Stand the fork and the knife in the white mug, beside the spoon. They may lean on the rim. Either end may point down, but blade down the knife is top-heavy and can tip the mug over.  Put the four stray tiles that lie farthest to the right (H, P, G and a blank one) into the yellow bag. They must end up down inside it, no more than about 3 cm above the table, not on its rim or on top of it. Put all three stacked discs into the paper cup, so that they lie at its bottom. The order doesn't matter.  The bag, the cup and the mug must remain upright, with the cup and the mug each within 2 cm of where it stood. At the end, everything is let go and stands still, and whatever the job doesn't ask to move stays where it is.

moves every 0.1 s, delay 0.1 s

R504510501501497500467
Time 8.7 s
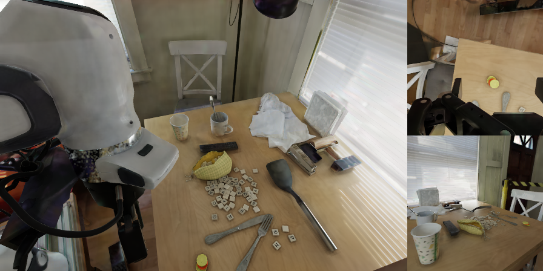C545 R468596280499597476456521587088e357507264

R508520502502494500467
R518541504505487500470
R525557505507481500481
R530571505508477501491
R532578505507474501500
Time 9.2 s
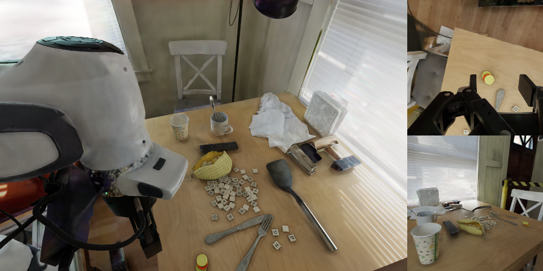C545 R474609282503598482444516581055e365505265

R534580506507473502500
R535581506507473502500
R536580506507473503500
R536581507508473504500
R536581506507474505500
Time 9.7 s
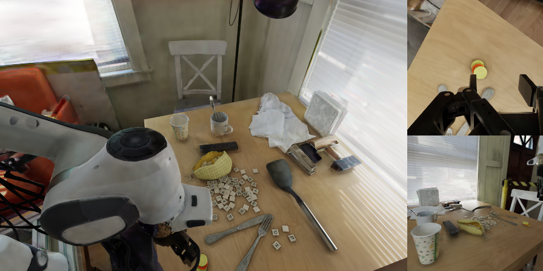C545 R484635285505600493422508562055e386503270

R538581505505475504500
R534572502503482503500
R527565500501487501500
R519543500499492500500
R514524500499495500500
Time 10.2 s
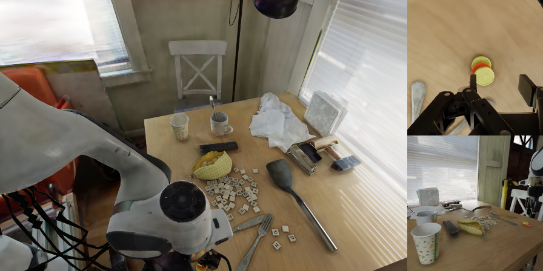C545 R492664287500600500409500541055e415509284

R511508500
R510499500
R508496500
R505497500
R503498500
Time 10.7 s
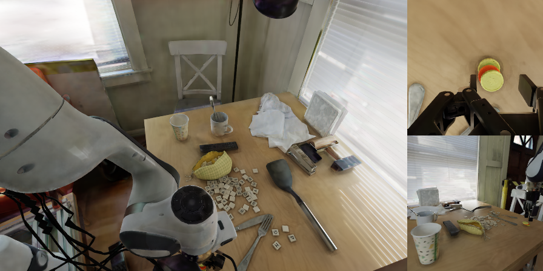C545 R494666286500600499408500539055e421512287

R501499500
hold
hold
hold
R500506501
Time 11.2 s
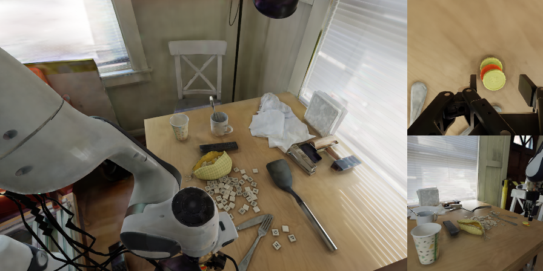C545 R494666286500600500408500539055e421512286

R501513501501499499500
R501519501
R501525499500498500500
R501529498499497500500
R502529499499497500500
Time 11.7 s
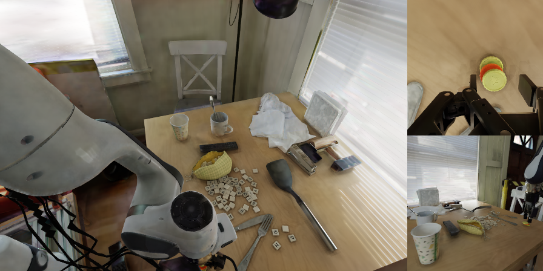C545 R494670287501600502407500537055e424514287

R503522499
R504515499
R504509499
R504505499
R503504499
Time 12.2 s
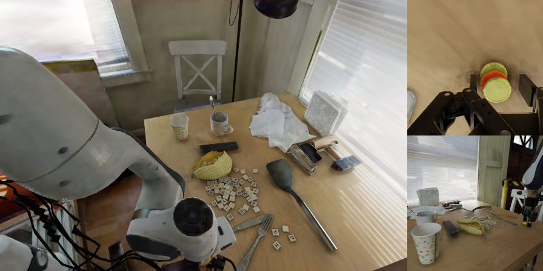C545 R495675287501600501406500535055e428517288

R502504499
R501504499499500500460
R501503499499500500460
R500502500499500500460
R500501500499500500460
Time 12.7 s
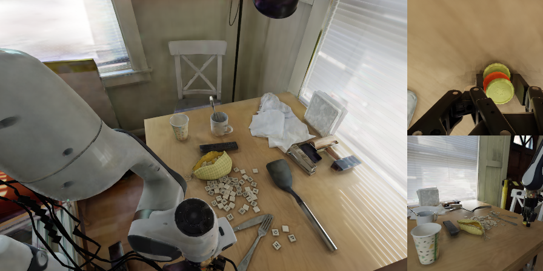C545 R495676287501600501406501535037e429518288

R499502500499500500468
R499502500499500500469
R499502500499500500469
hold
R499502500
R498502500
R498502499
R498502499
R498502499
R498502499
R498502499
R498502499
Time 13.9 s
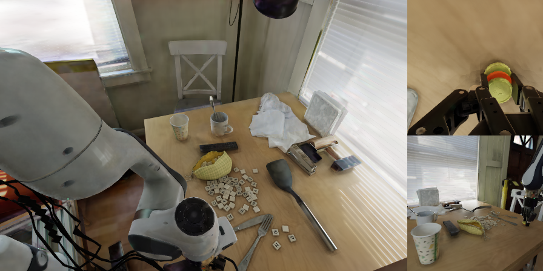C545 R496676287502600501406501535031e429517289

R498502499
R498502499
R498502499
R498485501499501501490
R498469502499503501490
R495451515500504501490
R491436530501506501490
R485434553502507501490
R479439569503508501490
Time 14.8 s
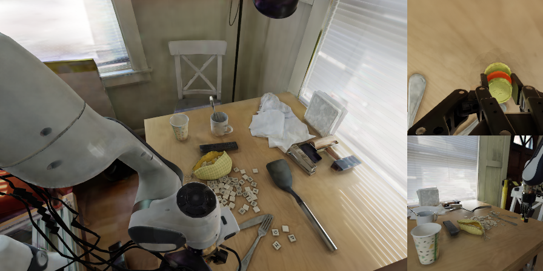C545 R497665294502600498408503538031e422513289

R473448579502508502490
R470455581501508502490
R471459581501507502490
R475460580500508502490
R478461579500508502490
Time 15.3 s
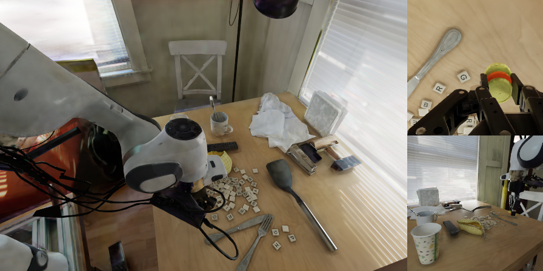C545 R490652324503600501411502545031e410508290

R481463579499508502490
R482467579499508502490
R483471580498508501490
R485478581498508501490
R486484582497508501490
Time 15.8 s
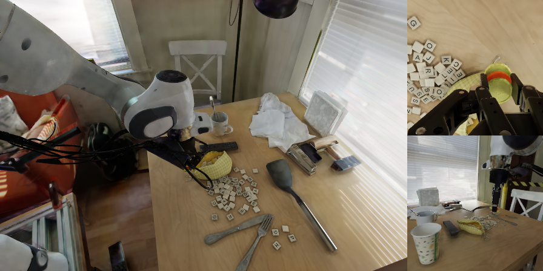C545 R481641361503600503415500553031e407509297

R488491583497508502490
R490495584496508502490
R491499584496508502490
R492502586496508501490
R493504586496508501490
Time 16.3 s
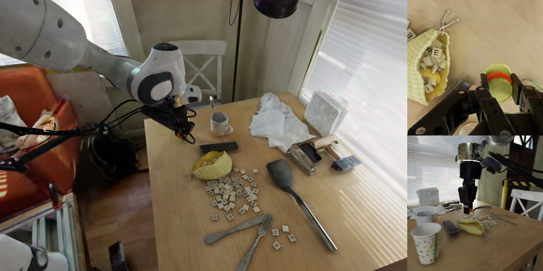C545 R474640394502600503420499559031e410516311

R494505586496508501490
R497504573496507501490
R500502561496506500490
R505499536496505500490
R507496517497504500490
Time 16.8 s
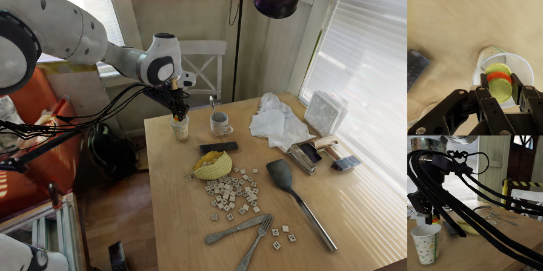C545 R469643421501600503423499564031e413526325

R508493503497503500490
R507491496497502500490
R506489494497502500490
R505489493497502500490
R504491493
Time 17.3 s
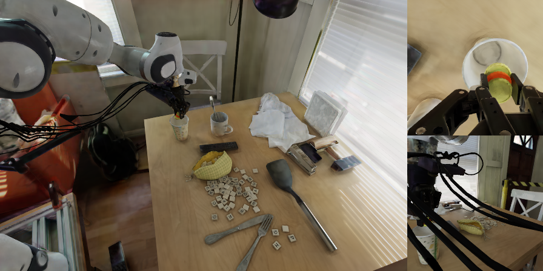C545 R470643425501600501425500566031e414530329

R502494494
R500497496
R498498497
R497498499
R497498499
